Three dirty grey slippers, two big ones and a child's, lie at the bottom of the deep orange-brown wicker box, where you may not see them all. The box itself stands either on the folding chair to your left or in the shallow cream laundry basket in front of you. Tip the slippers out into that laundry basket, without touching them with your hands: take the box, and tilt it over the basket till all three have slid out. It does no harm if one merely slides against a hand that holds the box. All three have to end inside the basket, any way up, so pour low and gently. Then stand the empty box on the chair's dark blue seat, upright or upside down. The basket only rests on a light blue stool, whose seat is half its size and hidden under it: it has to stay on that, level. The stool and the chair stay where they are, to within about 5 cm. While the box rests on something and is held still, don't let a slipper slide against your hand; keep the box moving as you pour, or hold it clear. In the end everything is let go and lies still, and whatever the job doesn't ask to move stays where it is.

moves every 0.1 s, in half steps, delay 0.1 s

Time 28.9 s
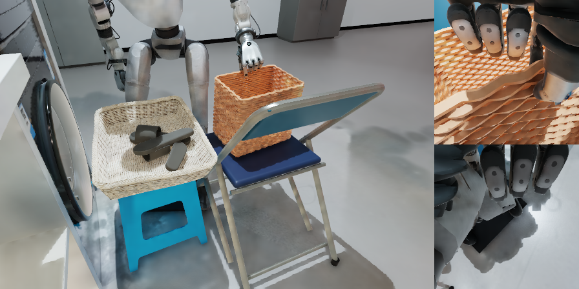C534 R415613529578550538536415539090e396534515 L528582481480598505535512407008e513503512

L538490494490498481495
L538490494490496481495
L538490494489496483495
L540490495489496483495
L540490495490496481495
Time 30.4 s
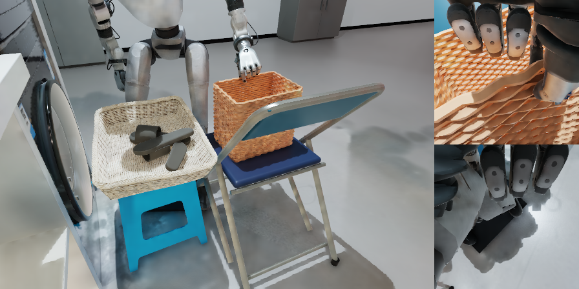C534 R415613529578550538536415539090e396534515 L528587480487599503531507405008e513508512

L535482497493494489495
L533484497493496489495
L529486495493496491495
L516492497496498494495
L506496500
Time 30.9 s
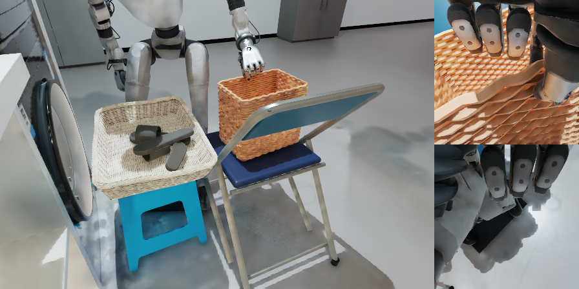C534 R415613529578550538536415539090e396534515 L532585480492600500533502406008e513508511

hold
hold
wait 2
L500504500
L500506500
L498510499
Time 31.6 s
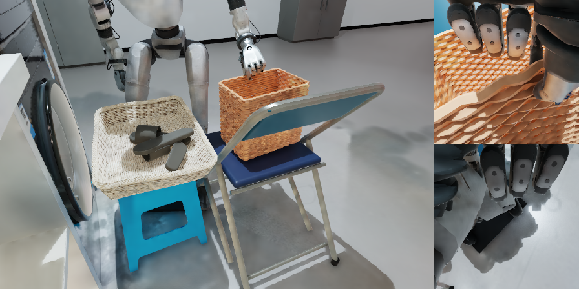C534 R415613529578550538536415539090e396534515 L533586480493600500533502406008e513508511

L496512499
L494512498
L496512501
L493512502
L494512500
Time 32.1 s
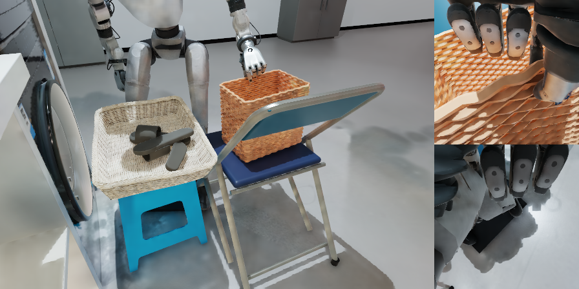C534 R415613529578550538536415539090e396534515 L533587480493600500534502406008e513510511

L491514501
L494512500
L491512501
L489514500
L487516500
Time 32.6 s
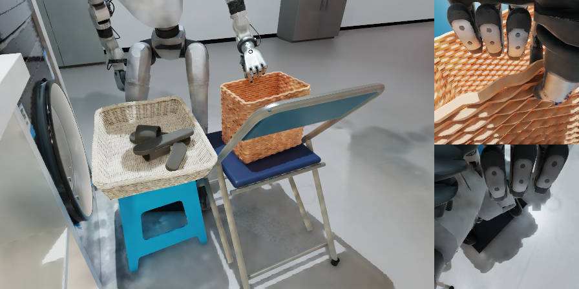C534 R415613529578550538536415539090e396534515 L534588480495600499534501406008e513511510

L485518501
L500500500500500500495
L500500500
hold
hold
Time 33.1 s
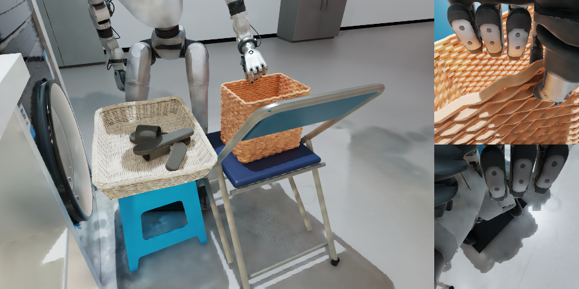C534 R415613529578550538536415539090e396534515 L535589480495600499535501406008e513512510

hold
L499502497
L497502497
hold
hold
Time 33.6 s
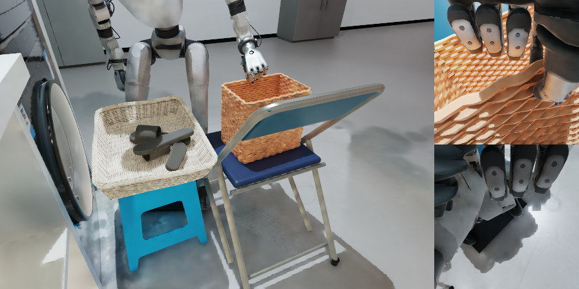C534 R415613529578550538536415539090e396534515 L535589480495600499535500406008e513512510

hold
L498500499500500500540
L500500500500500500540
L497502503502500501528
L497506509504498501507
L495506507
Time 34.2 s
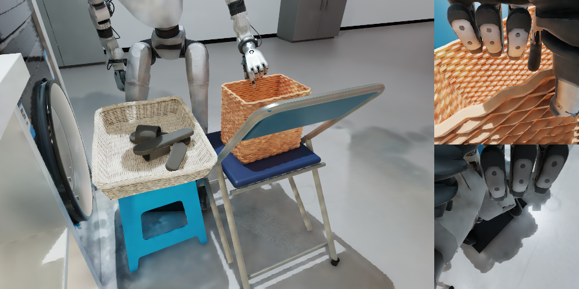C534 R415613529578550538536415539090e396534515 L535588479496600497534498406043e513512510

L495504507
L499502504
hold
L499476502
L500450500
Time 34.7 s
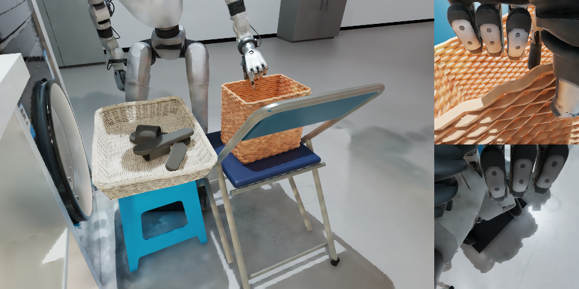C534 R415613529578550538536415539090e396534515 L535588480496600499535500406043e513509511

L497428501
L499422497
L492420512
L488420523
L488448515
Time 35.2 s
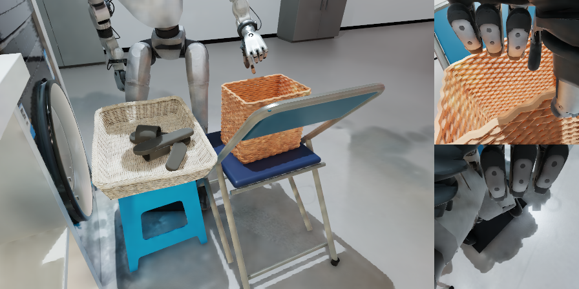C534 R415613529578550538536415539090e396534515 L533572485496600501534502406043e512497514

L494476500
L499494491
L501496496
hold
L502498501
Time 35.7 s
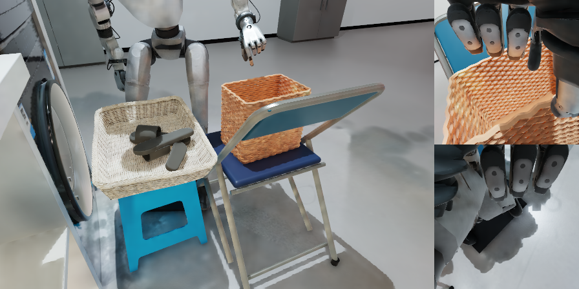C534 R415613529578550538536415539090e396534515 L532569485496600498534500406043e510492515

hold
hold
hold
hold
hold
